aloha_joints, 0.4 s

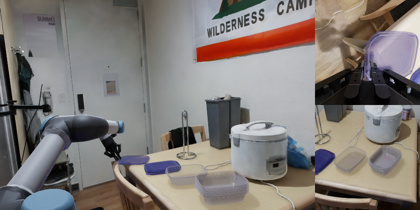R joints -119 -22 35 -99 -117 6, 400 765 22, 37 -26 -89, 73 -51 45, 11. Camera 19 -583 507, 46 88 -11, 88 -47 -6
[-2.079, -0.388, 0.603, -1.730, -2.037, 0.113, 0.13]

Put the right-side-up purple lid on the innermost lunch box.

[-2.105, -0.488, 0.596, -1.635, -2.037, 0.083, 0.00]
